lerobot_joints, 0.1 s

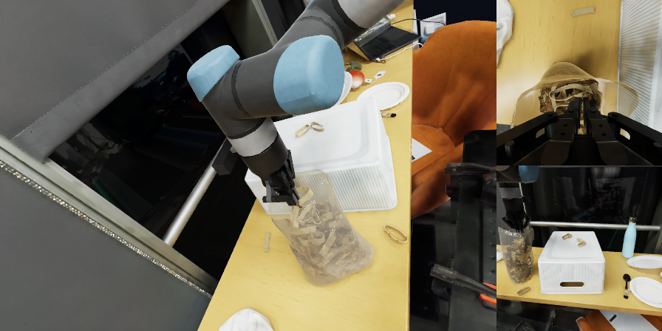R joints -178 -73 97 -114 -90 -13, 576 157 219, 0 0 -100, 26 -97 0, 4. Camera 303 371 583, 69 -44 -57, -72 -51 -48
{"j1.pos": -177.7, "j2.pos": -73.4, "j3.pos": 96.8, "j4.pos": -113.7, "j5.pos": -90.2, "j6.pos": -12.8, "grip.pos": 5}

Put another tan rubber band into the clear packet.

{"j1.pos": -177.6, "j2.pos": -73.0, "j3.pos": 96.7, "j4.pos": -113.7, "j5.pos": -90.2, "j6.pos": -12.7, "grip.pos": 0}
